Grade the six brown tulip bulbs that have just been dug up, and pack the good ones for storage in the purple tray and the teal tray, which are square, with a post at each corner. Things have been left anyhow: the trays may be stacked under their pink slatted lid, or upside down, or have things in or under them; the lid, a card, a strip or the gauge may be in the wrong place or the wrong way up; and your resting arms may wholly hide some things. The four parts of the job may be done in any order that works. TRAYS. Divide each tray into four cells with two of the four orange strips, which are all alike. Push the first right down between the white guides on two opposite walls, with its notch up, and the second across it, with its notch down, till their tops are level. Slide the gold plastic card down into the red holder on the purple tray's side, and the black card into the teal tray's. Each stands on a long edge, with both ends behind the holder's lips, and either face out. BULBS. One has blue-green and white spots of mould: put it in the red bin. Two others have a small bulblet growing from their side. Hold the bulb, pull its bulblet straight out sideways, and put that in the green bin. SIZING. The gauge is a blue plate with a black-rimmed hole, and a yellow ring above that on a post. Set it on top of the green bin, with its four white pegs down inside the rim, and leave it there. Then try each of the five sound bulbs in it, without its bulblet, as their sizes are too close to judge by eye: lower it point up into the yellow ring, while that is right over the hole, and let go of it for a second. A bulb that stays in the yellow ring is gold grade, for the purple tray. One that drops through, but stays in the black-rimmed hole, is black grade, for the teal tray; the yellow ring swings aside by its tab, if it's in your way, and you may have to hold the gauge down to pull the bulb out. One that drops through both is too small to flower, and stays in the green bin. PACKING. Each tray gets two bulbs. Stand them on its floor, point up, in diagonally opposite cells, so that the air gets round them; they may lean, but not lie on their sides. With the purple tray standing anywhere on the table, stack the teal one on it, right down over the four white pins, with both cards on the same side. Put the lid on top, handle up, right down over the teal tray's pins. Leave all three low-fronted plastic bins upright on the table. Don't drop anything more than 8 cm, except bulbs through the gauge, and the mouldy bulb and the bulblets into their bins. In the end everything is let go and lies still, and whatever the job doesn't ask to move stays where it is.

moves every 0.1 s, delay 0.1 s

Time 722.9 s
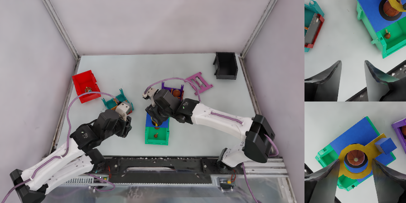C561 R499705342452574548566495575052 L466706332541565565585498448035

hold
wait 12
R496499496500499500482 L487500508499496502500
R491498493501498501482 L474500517498492505500
R488497490501498501486 L465500523497489507500
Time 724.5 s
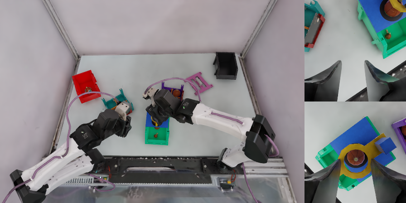C561 R499705342452574548566495575041 L464706333538565566587498451035

R483495485502497502480 L476498514498494506500
R479494484503498503482 L490500504498501504500
R479496486503499504478 L500502496498504502500
R479498489503500504490 L502501496499504501500
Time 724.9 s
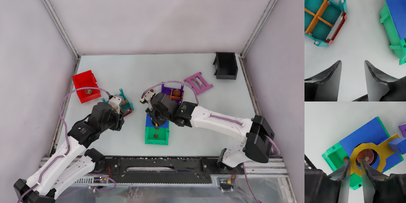C561 R495705336450573546562494578015 L456706339528567568592501461035

R484507495502501504492 L502501497499503501500
R488516498501502503500 L501500497499503501500
R492522500 L501500497
R493521501501503501505 L501499498
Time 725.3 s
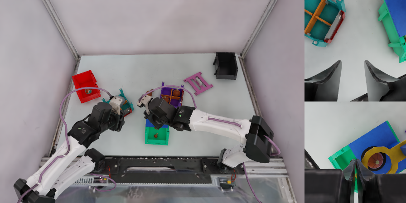C561 R492705334447571546561494579001 L456706339529568567591502459035

R504514498501502501505
R517510495501502501505
R530506496
R536497499
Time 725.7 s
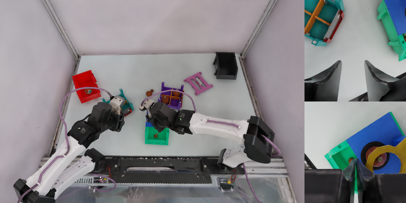C561 R496712332448572546562494578001 L457706338530568567590502457035

R535492507502501503500
R537496511
R535502515
R534506517499496498500
